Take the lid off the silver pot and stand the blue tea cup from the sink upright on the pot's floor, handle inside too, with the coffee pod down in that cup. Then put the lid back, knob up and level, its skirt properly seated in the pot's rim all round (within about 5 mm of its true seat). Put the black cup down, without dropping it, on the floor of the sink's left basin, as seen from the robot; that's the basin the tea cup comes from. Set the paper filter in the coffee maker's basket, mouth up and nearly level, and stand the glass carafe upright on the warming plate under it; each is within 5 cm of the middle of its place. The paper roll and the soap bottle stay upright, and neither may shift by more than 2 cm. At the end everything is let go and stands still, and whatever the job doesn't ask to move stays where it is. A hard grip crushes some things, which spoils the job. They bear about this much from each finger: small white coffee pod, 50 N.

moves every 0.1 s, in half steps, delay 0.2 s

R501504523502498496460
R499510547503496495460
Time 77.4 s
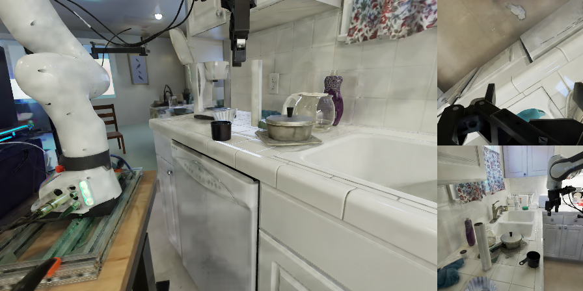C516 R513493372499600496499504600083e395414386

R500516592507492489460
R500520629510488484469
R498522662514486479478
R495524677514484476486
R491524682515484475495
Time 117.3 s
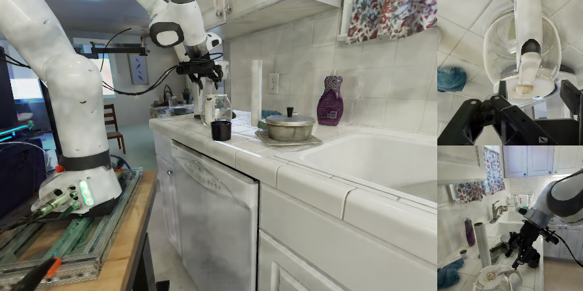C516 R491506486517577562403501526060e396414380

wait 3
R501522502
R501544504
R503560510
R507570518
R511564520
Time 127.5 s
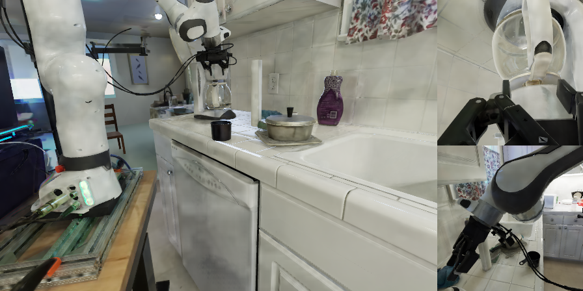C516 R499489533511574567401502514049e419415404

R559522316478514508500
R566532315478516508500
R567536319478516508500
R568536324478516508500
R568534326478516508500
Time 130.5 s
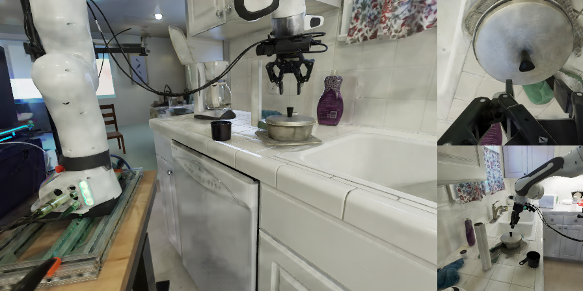C516 R559510428519592533413500550046e433416394

hold
hold
R503526503
R508550506
R508572509
R512586511
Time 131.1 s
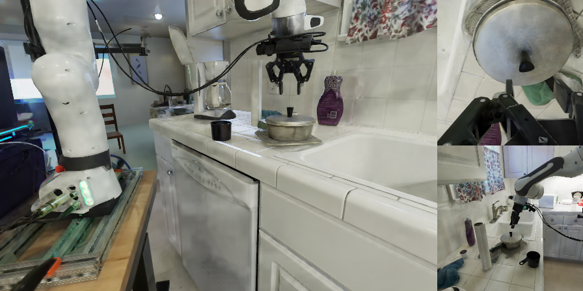C516 R559511428518593533413500549046e434417394

R513578510502502493500
R512566508504500492500
R508540504504500492500
R506520501504500492500
R504506499504500492500
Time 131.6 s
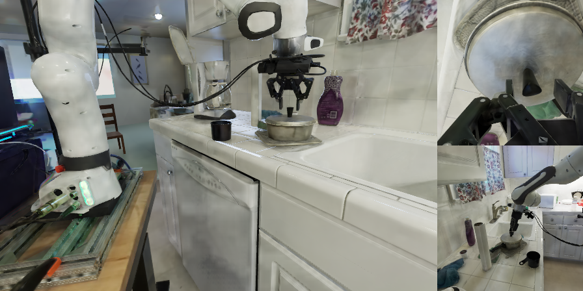C516 R560524430516594531414498550046e439419397

R503500500502500490500
R504500502502500490460
R501500502504500492460
R498502501502498493460
R494502499502498496466
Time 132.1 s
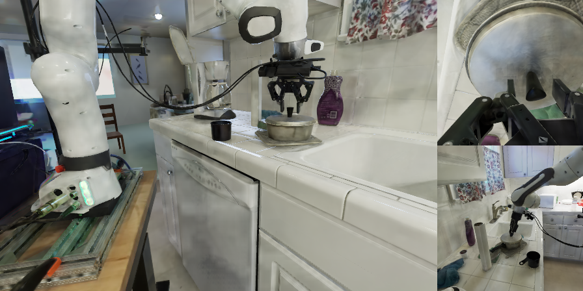C516 R561525430517593531414499551039e440419397

R494500499500500497474
R494498499502500499478
R494500499500500500478
R496500501500500500478
hold
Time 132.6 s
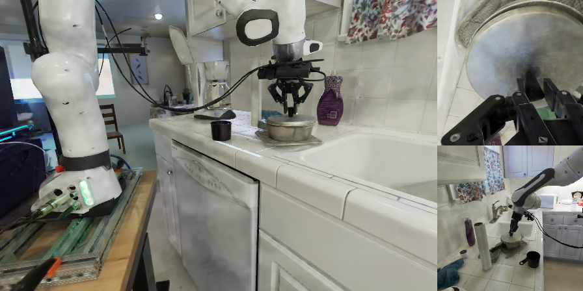C516 R561525430519593533414500550022e440419397

hold
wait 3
R500480500
R500458500
R504436505
R509420508
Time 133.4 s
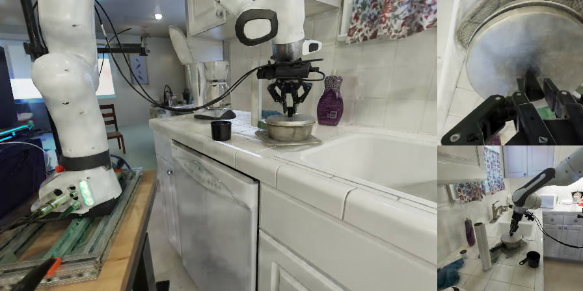C516 R561525430520592533414501550022e439419397

R536416528
R565418548499504506490
R606438573498508507490
R638460594497510505490
R660504605495508507490
